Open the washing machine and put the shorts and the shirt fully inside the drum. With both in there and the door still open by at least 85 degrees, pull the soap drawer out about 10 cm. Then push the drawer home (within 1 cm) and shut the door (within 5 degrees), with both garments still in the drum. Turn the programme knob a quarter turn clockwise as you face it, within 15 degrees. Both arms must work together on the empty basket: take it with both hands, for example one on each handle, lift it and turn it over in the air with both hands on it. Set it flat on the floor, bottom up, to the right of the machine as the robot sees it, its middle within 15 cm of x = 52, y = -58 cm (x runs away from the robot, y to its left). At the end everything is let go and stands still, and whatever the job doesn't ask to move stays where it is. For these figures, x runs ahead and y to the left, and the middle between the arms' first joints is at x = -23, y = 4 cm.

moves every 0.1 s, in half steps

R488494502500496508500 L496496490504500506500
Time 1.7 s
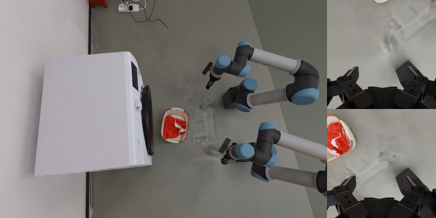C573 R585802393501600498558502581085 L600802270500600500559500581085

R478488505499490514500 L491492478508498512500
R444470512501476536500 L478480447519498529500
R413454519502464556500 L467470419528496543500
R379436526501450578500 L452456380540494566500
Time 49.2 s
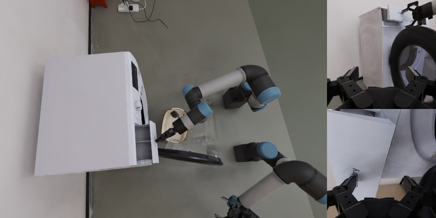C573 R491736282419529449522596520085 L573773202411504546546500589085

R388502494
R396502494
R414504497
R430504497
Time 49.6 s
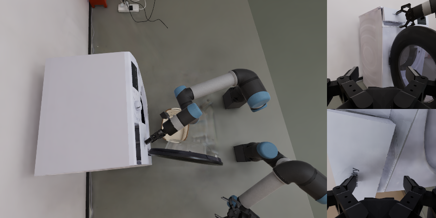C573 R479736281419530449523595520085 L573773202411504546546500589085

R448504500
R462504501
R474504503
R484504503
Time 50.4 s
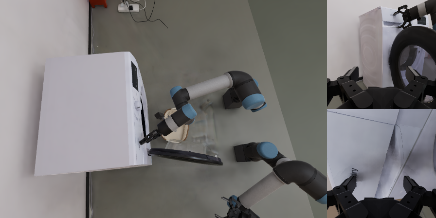C573 R473737280419530449523595520085 L573773202411504546546500589085

R498502504
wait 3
R506496502 L498514504506502494500
R512494506 L494528508510502488500
R532484513 L483568517527504471488
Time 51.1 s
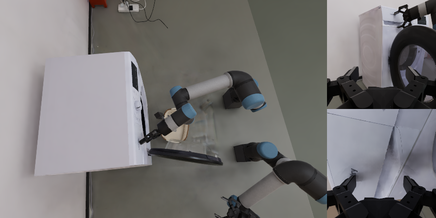C573 R473737281419530449523595520085 L573774202411504546546499589085

R549476522 L473604529542508456488
R567464533508498504500 L462650543560510436476
R576456543516496509500 L454684552573512423476
R570454553533494515500 L450708560581514413474
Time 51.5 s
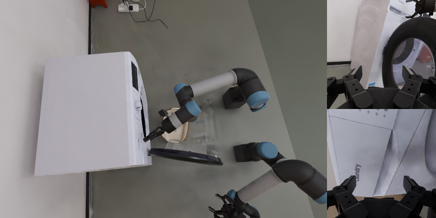C573 R479734284419531450522595523085 L568790206415514552545467583068

R562456560549490520500 L446722564588514407476
R544460568569488527500 L445730568590514405474
R527466573585486533500 L447732570592514403476
R515468577595484538500 L459714585585512409475
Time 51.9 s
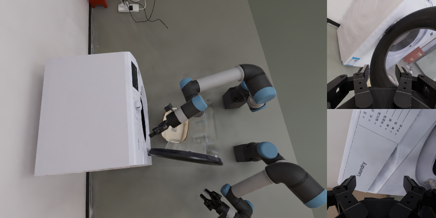C573 R484730292418535455511587548085 L562817213426523563529426561044

R507472578601482540500 L472698597579510417476
R505472580605482540500 L497658626565506432486
R503472580605482540500 L520626651550502448488
R503472582607482540500 L541584676533496465500
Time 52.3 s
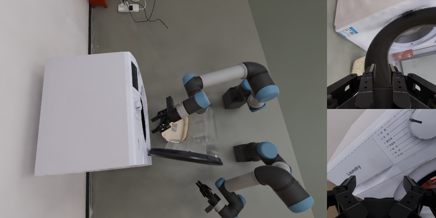C573 R484728302415539465494560580085 L560837227435525572505407536025

R504478562581486531500 L542550650521494479500
R504478562581486531500 L556526666512490488500
R504478562583486531500 L557512686506486494500
R501474568591486535500 L556504712504482498500
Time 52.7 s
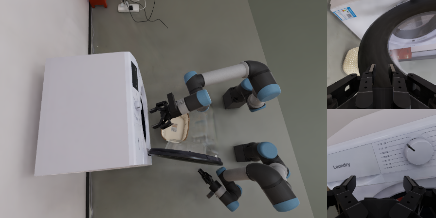C573 R483726310412538473483526595085 L566842247435525572497405530025

R501472574599484538500 L543500734502480498500
R501470578603484540500 L533496749502476500500
R501472578603484540500 L512494759504474500500
R499472576601484540500 L496490758504474502500
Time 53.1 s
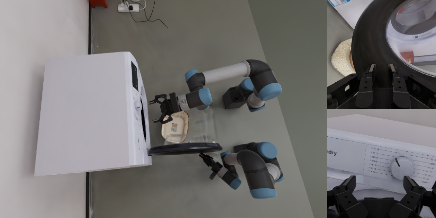C573 R482724319407533482475482595085 L568843276429526565493405531025

R493476568591484535500 L473490753504474502500
R490478560581486531500 L453490748504474502500
R480484545565490524500 L429492740504476502500
R473488533549492520500 L409494735504476502500
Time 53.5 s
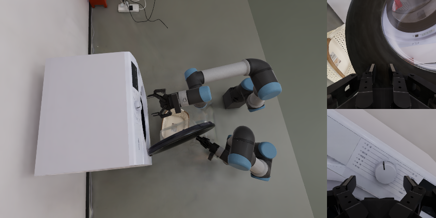C573 R480722326404526487475448581085 L562842306422525557490405529025

R461496519534494513500 L386496726502476502500
R452504506520496509500 L368496717502476500500
R448506500510498506500 L346496704502474500500
R446508494506500504500 L331494692502474500500
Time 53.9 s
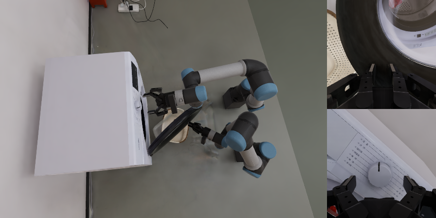C573 R475722328404524488475438575085 L547842331416525549488405527025

R456506492502500502494 L311494673500474500500
R464506491500500502494 L298494659500474500500
R478504491500500502487 L281496636500476500500
R488502492500500502487 L269498617500476500500
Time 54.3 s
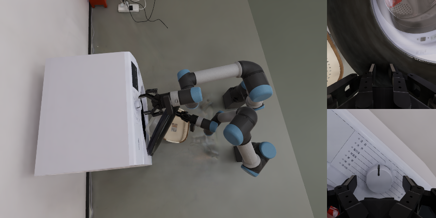C573 R470724327403523488476437574082 L526842349412525541485405526025

R496502492500500500486 L270498592500476500500
R500502490500500500489 L275500570500476500500
R505502486500500500493 L300500547500480500500
R509502480 L325500529500482500500
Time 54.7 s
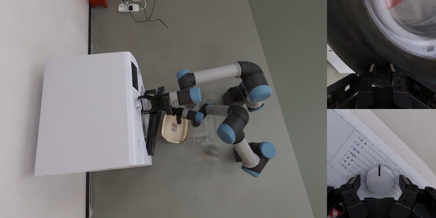C573 R469725327403523489476437574069 L497842361408524531483404524025

R509502478 L359502517500486500500
R511502478 L386502508500488500500
R509502480 L416504501500492500500
R509502482 L438504500500494500500
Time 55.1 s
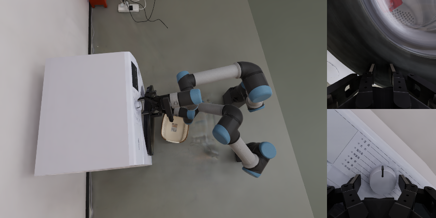C573 R470725326403523489476437574068 L483841363407524527482404523025

R507502486 L460504497
R506502488 L476504497
R506502488 L486504497
R506502490 L492504498
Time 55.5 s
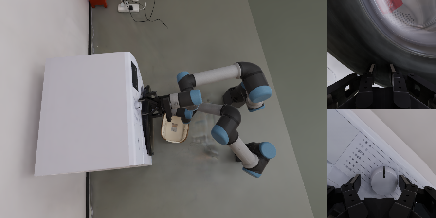C573 R470725325403523489476437574068 L478841363406524526482404523025

R504500490 L496504498
R504500494 L498504498
R504500494 L498504498
R502500494
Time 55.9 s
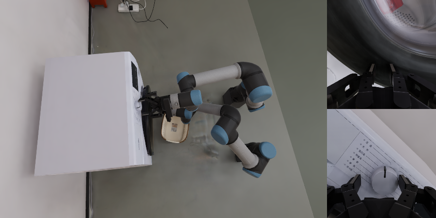C573 R470725325403523489477437574068 L478842362406524526482404523025

R502500494
R502500494
R502500494
R502500494
R502500494
R502500494
R502500494
R502500494
R502500494
R502500494
R502500494
R502500494
R502500494
R502500494
R502500494
R502498494484502499500
R502498492470504497500
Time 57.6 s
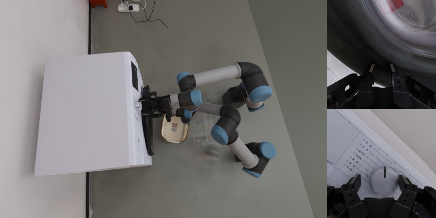C573 R470725325403523489477439575068 L478842362406524525481404523025

R502498492456508494500
R502498492448510494500
R502498492442512492500
R502498492440512492500
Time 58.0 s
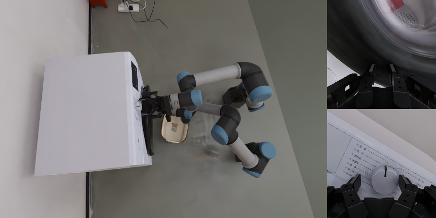C573 R470725325403523489480455587068 L478842362406524526482404523025

R502496492440512492500
R500496492440512492500
R500496492438512492500
R500496492438512492500
